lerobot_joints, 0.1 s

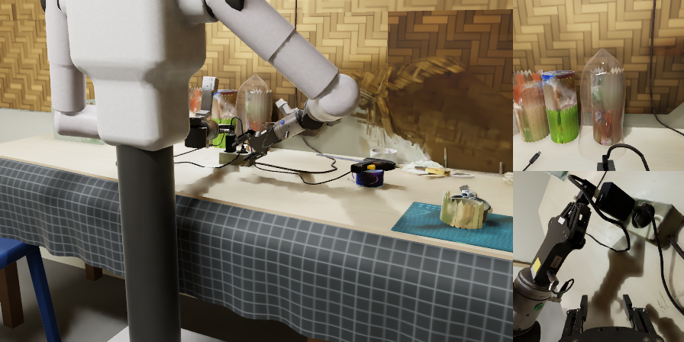R joints 25 44 -46 -83 68 49 37, 375 -50 76, -1 86 -50, 47 -44 -76, 47. L joints -8 12 58 -88 -20 -4 61, 479 54 120, 98 12 -14, 12 -99 0, 6. Camera -920 -738 408, 87 43 -26, 44 -90 0
{"right_j1.pos": 24.5, "right_j2.pos": 43.9, "right_j3.pos": -46.1, "right_j4.pos": -83.4, "right_j5.pos": 67.5, "right_j6.pos": 49.3, "right_j7.pos": 37.2, "right_grip.pos": 67, "left_j1.pos": -8.2, "left_j2.pos": 12.2, "left_j3.pos": 57.7, "left_j4.pos": -88.0, "left_j5.pos": -20.3, "left_j6.pos": -4.2, "left_j7.pos": 60.8, "left_grip.pos": 9}

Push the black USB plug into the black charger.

{"right_j1.pos": 24.5, "right_j2.pos": 43.9, "right_j3.pos": -46.1, "right_j4.pos": -83.4, "right_j5.pos": 67.5, "right_j6.pos": 49.3, "right_j7.pos": 37.2, "right_grip.pos": 68, "left_j1.pos": -8.0, "left_j2.pos": 11.6, "left_j3.pos": 57.6, "left_j4.pos": -87.8, "left_j5.pos": -20.4, "left_j6.pos": -3.5, "left_j7.pos": 61.3, "left_grip.pos": 0}
